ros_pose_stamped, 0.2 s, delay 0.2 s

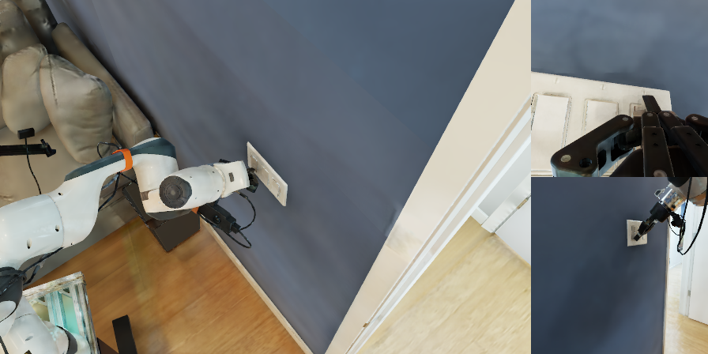R 648 192 376, 60 37 -71, -53 85 -1, 0. Camera 449 -453 1515, 18 47 -87, 94 -35 0
pose: {position: {x: 0.6484, y: 0.1915, z: 0.3760}, orientation: {x: -0.259, y: 0.887, z: 0.102, w: 0.368}}
gripper: {position: 0.0000}

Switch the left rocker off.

pose: {position: {x: 0.6351, y: 0.1783, z: 0.3815}, orientation: {x: -0.251, y: 0.889, z: 0.105, w: 0.368}}
gripper: {position: 0.0003}
